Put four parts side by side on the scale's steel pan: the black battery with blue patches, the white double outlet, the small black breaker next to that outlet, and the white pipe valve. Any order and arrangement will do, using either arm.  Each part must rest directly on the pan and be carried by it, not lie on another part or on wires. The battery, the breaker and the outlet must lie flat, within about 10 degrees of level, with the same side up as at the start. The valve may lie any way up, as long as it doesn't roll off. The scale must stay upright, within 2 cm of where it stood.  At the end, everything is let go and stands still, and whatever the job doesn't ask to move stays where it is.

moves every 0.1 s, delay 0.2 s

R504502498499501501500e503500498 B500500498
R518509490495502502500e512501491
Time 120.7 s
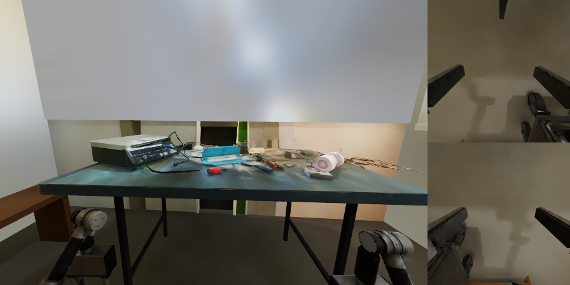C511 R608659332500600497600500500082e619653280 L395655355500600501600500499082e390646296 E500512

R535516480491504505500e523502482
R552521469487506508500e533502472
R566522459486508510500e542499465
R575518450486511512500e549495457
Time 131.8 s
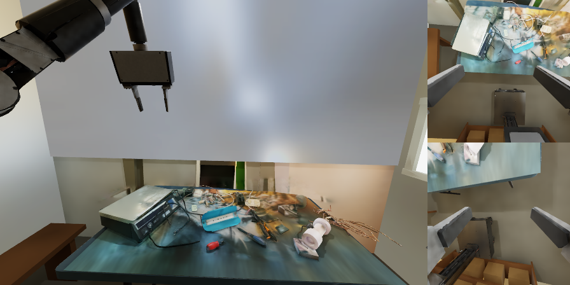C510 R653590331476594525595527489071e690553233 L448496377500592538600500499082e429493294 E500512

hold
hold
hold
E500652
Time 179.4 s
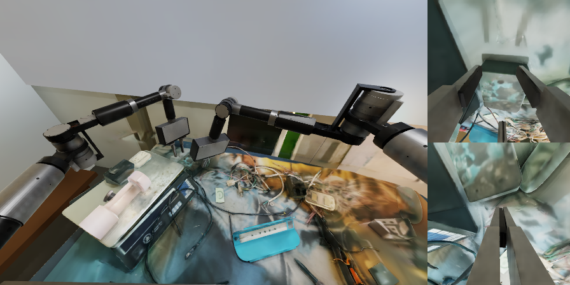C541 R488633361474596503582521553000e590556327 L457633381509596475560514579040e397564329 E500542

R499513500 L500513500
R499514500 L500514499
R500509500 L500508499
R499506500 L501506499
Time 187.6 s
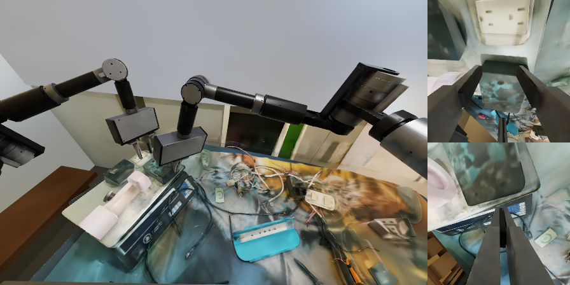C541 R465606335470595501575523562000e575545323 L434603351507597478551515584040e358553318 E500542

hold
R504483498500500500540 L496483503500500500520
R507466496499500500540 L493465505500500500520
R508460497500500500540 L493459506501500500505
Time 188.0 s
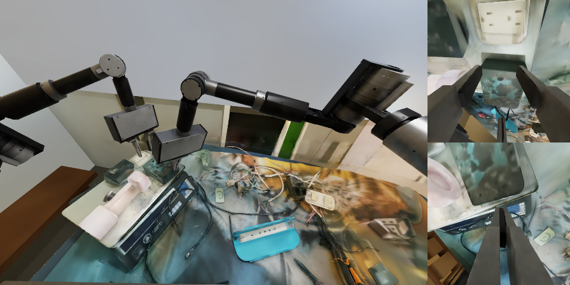C541 R466604334470595501575523562010e575543323 L433601351507597478551515584047e359551318 E500542

R508463497501500500520 L493462506
R504479498500500501505 L496479503
R501494500 L499494501
hold
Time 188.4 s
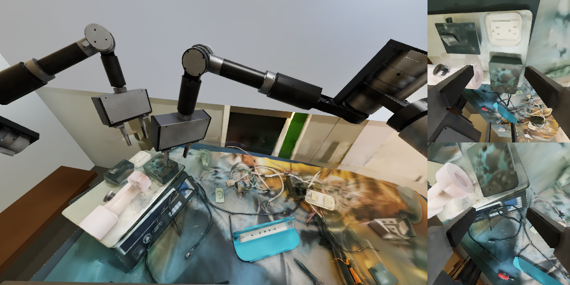C541 R468589333470595501575523562060e577536322 L430586353507597478551515584060e360544318 E500542

hold
hold
hold
hold
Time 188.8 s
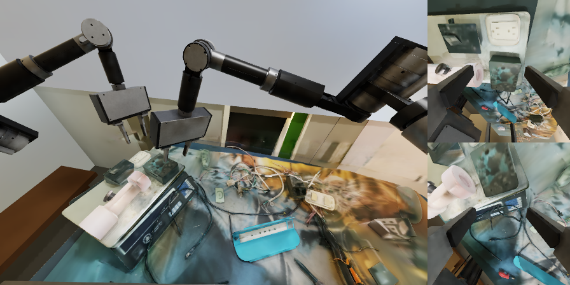C541 R469588333469595501575523562060e577536322 L430585353507597479551515585060e360543318 E500542

hold
hold
hold
hold
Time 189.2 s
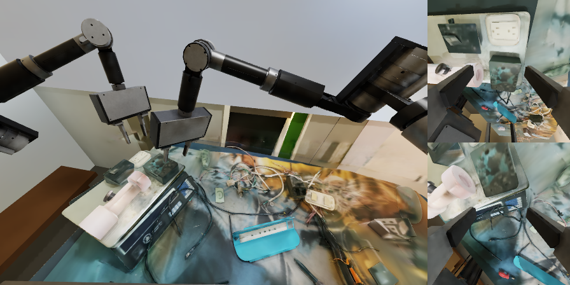C541 R469588333469595501575523562060e577536322 L430585353507597479551515585060e360543318 E500542

hold
hold
hold
hold
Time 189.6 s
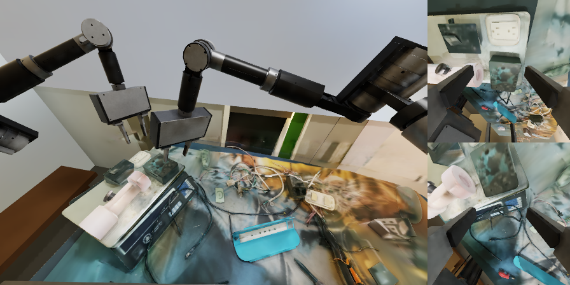C541 R469588333469595501575523562060e577536322 L430585353507597479551515585060e360543318 E500542

done
